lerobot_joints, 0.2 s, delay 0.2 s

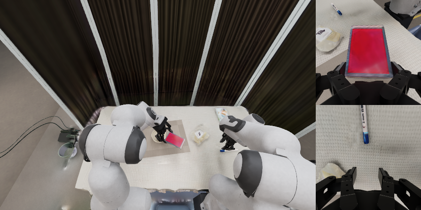R joints -38 -14 17 -159 25 138 7, 335 -354 138, 0 23 -97, -100 6 2, 42. L joints -2 10 -11 -135 -47 118 95, 393 17 146, -36 -60 -71, -86 51 1, 80. Camera -63 73 1067, 64 2 -77, -1 -100 -3
{"right_j1.pos": -38.3, "right_j2.pos": -14.4, "right_j3.pos": 16.8, "right_j4.pos": -159.5, "right_j5.pos": 24.7, "right_j6.pos": 137.7, "right_j7.pos": 6.8, "right_grip.pos": 50, "left_j1.pos": -2.1, "left_j2.pos": 9.5, "left_j3.pos": -10.6, "left_j4.pos": -135.3, "left_j5.pos": -47.1, "left_j6.pos": 118.1, "left_j7.pos": 95.2, "left_grip.pos": 94}

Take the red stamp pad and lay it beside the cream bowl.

{"right_j1.pos": -42.9, "right_j2.pos": -3.5, "right_j3.pos": 12.5, "right_j4.pos": -153.0, "right_j5.pos": 19.0, "right_j6.pos": 140.9, "right_j7.pos": -0.8, "right_grip.pos": 49, "left_j1.pos": 0.3, "left_j2.pos": 17.2, "left_j3.pos": -8.2, "left_j4.pos": -124.7, "left_j5.pos": -35.3, "left_j6.pos": 108.7, "left_j7.pos": 101.6, "left_grip.pos": 47}
